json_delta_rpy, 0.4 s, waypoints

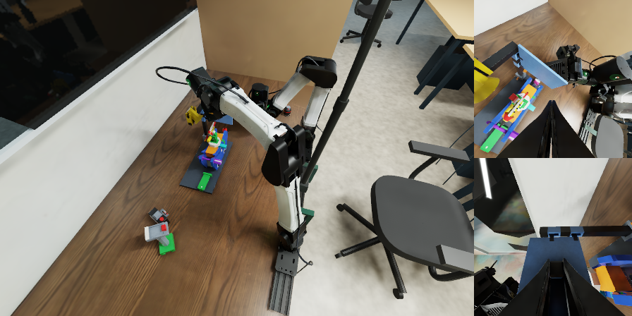R 406 -148 204, 86 51 -1, 0 -2 -100, 18. L 358 -66 288, 11 -71 -70, -78 -50 38, 0. Camera 117 508 782, 19 -59 -79, -95 -31 0

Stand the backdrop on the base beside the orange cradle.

{"right": {"position": {"x": 5.4, "y": 1.0, "z": -1.0}, "rotation": {"roll": -0.2, "pitch": 0.6, "yaw": 0.0}, "grip": 0.04}, "left": {"position": {"x": -0.2, "y": -0.1, "z": 0.1}, "rotation": {"roll": 0.0, "pitch": 0.0, "yaw": -0.1}}}
